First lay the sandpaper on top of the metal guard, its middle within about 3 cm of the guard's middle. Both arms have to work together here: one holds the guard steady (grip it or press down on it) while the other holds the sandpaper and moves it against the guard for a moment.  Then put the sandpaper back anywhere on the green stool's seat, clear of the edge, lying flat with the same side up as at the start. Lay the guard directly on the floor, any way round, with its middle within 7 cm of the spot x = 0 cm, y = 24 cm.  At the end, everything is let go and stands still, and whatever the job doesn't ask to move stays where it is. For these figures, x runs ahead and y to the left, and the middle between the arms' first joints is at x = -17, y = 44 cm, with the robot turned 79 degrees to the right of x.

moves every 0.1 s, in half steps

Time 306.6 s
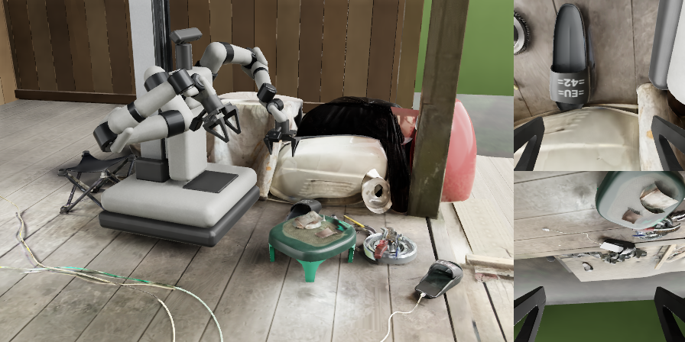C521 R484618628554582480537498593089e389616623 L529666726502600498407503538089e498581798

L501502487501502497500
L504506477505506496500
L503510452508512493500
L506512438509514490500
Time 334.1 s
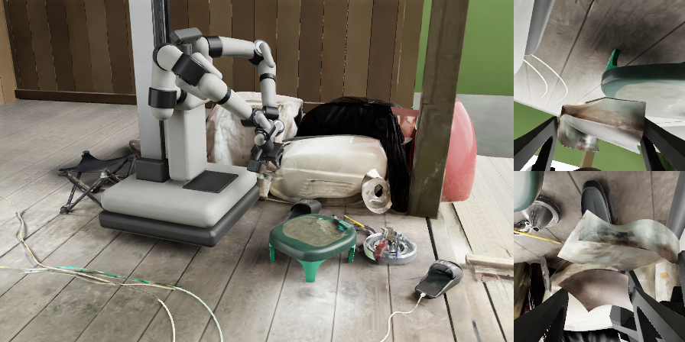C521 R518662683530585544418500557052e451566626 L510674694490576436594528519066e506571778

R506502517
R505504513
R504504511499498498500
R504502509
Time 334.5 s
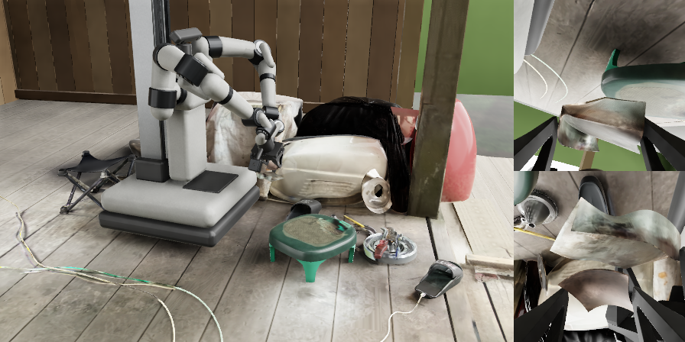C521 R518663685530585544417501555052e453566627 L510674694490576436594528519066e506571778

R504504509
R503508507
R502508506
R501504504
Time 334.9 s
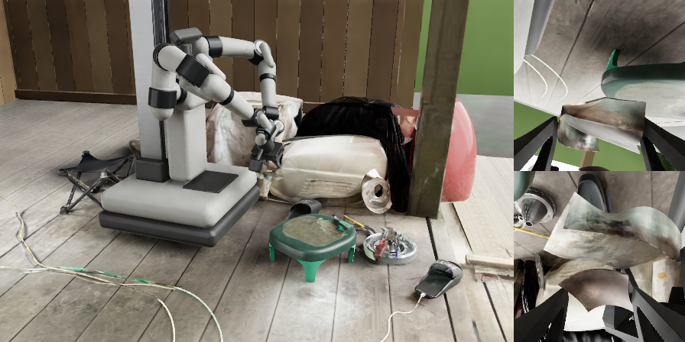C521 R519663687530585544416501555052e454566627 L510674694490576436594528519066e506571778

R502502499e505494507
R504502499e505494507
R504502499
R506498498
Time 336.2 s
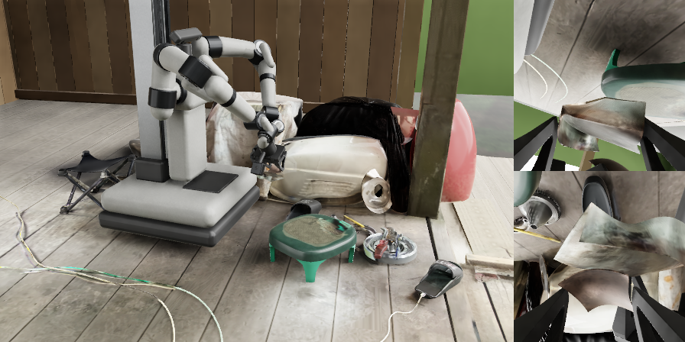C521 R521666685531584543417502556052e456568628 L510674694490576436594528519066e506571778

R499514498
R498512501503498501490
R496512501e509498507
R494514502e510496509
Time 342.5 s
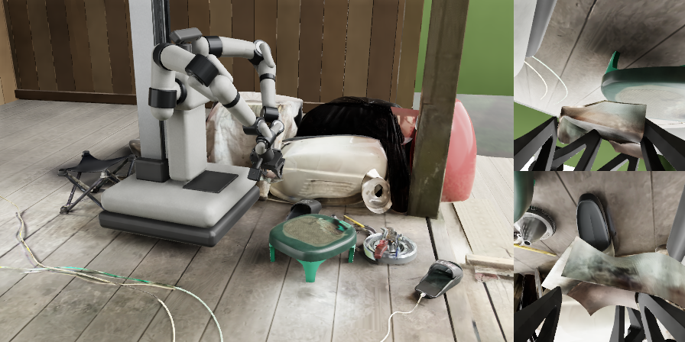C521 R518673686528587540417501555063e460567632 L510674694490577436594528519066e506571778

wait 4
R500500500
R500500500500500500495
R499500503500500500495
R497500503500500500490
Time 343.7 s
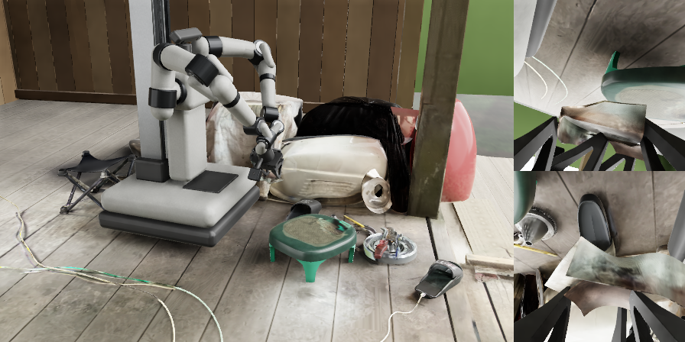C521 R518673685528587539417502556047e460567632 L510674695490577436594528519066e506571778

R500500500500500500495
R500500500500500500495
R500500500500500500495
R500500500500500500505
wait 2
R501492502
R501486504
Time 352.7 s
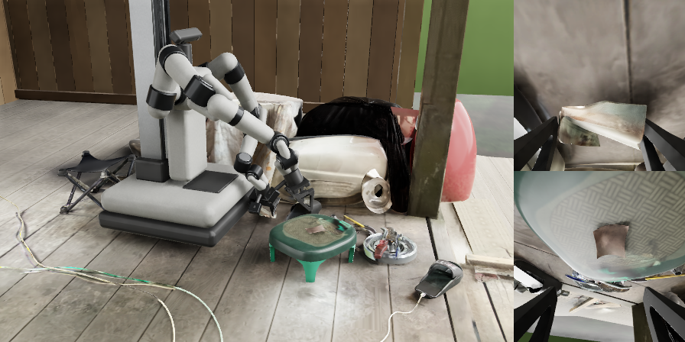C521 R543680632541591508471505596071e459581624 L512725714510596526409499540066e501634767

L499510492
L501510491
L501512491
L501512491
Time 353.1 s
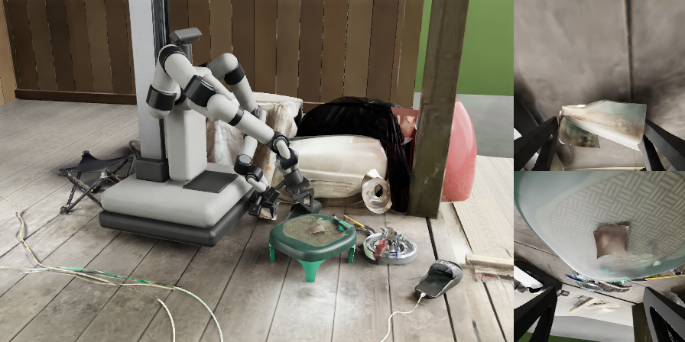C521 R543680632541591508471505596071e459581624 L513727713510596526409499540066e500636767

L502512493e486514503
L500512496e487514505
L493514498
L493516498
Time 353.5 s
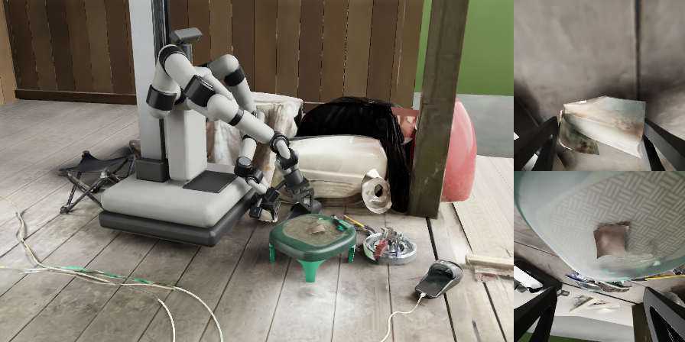C521 R543680632541591508471505596071e459581624 L513729713511596525409500541066e498638767

L493516498
L496514495
L496512495
L498512494
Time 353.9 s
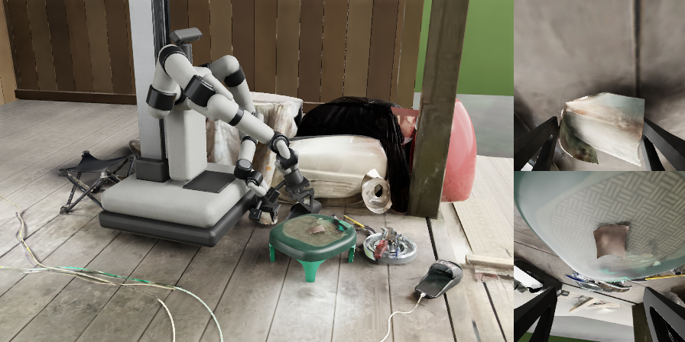C521 R543680632541591508471505596071e459581624 L513731713511596526409500541066e497639767

L498512494
L498512494
L497512497
L497514499
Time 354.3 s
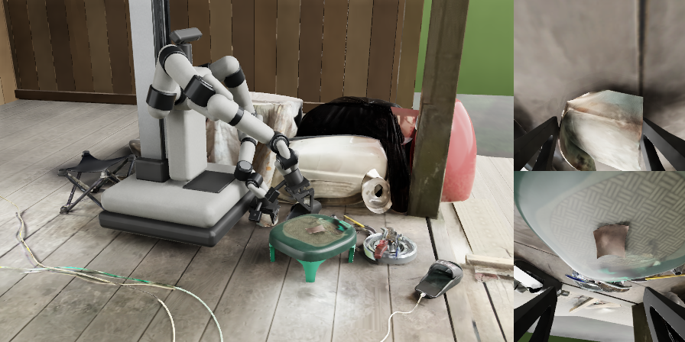C521 R543680632541591508471505596071e459581624 L513733713511596525409500541066e496640766

L497516499
L500500500500500500500
L500500500500500500507
hold
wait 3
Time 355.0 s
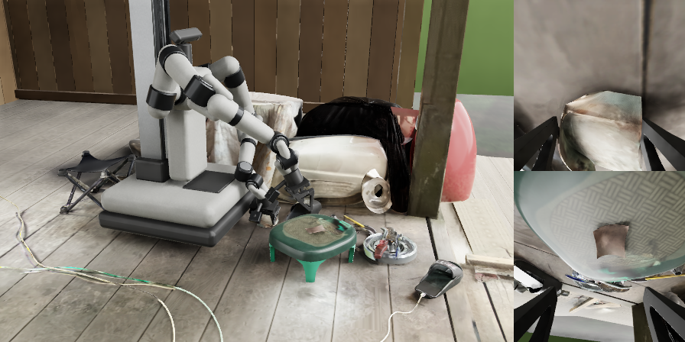C521 R543680632541591508471505596071e459581624 L513734712511596525409500541066e496641766

L499498498500500500519
L499498498500500500519
L499500498500500500511
hold
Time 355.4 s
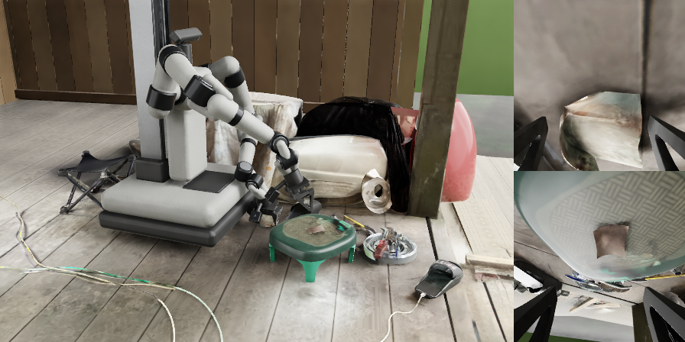C521 R543680632541591508471505596071e459581624 L513734712511596525409500541084e496640766

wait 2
L500486500
L500472500
L499450496
L500436494
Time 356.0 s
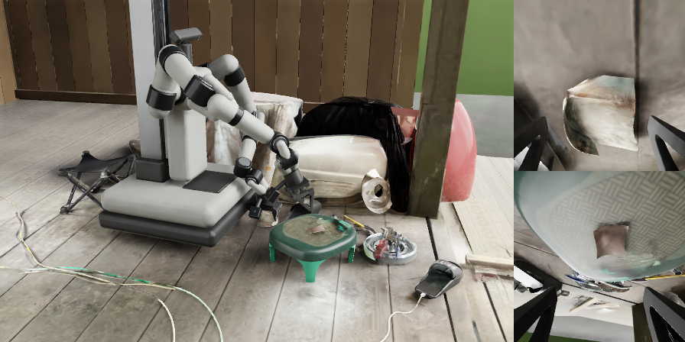C521 R543680632541591508471505596071e459581624 L513727712511596525409500541084e499637766

L505424492496506501500
L511418489494512502500
L512428493496512501500
L509444495498510501500
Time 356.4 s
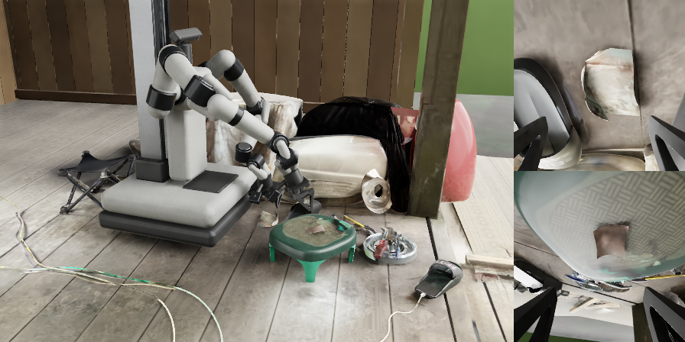C521 R543680632541591508471505596071e459581624 L515712709513597521412501547084e505627769

L501472497
L497492499
L494500500
L492502501
L493502503
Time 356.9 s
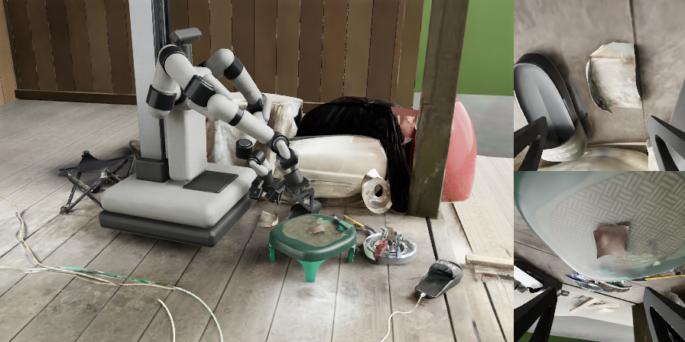C521 R543680632541591508471505596071e459581624 L516709709513597521412502548084e506625769

L494502502
L496502500
L496500500
hold
hold
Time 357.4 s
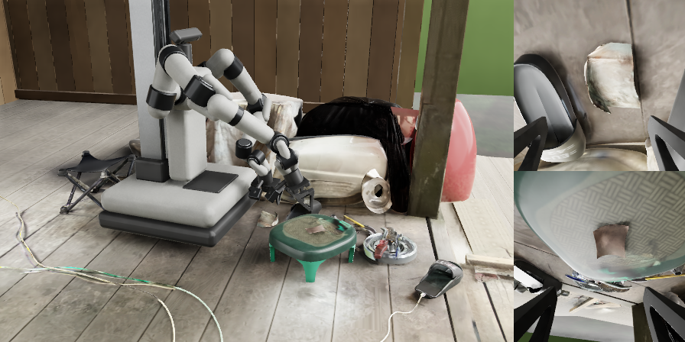C521 R543680632541591508471505596071e459581624 L515709709513597521412501548084e506625769

hold
hold
hold
hold
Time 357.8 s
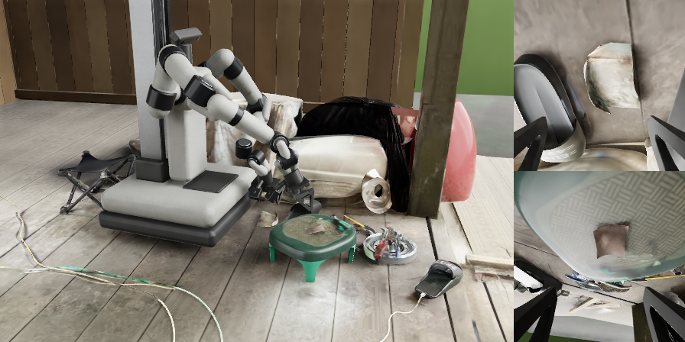C521 R543680632541591508471505596071e459581624 L515710709513597521412501548084e506625769

hold
hold
hold
hold
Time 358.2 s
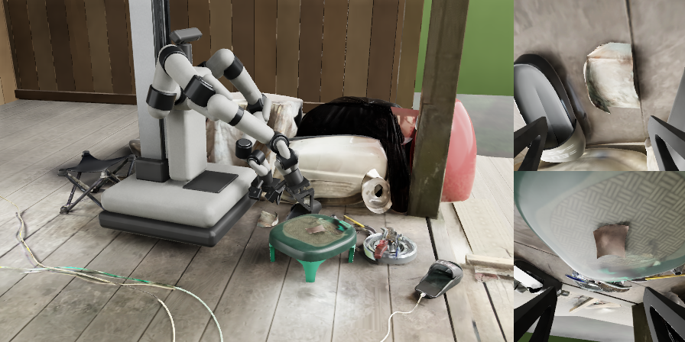C521 R543680632541591508471505596071e459581624 L515710709513597521412501548084e506625769

hold
hold
hold
hold
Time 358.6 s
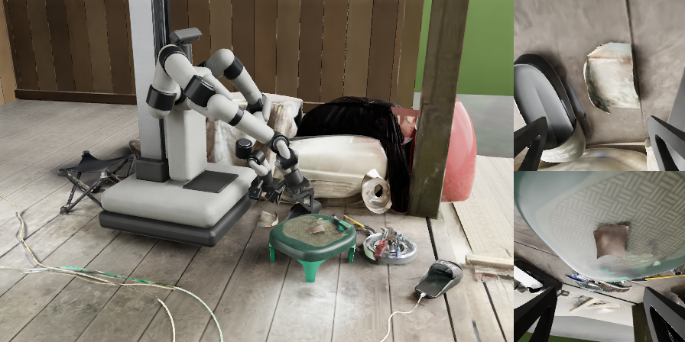C521 R543680632541591508471505596071e459581624 L515710709513597521412501548084e506625769

done
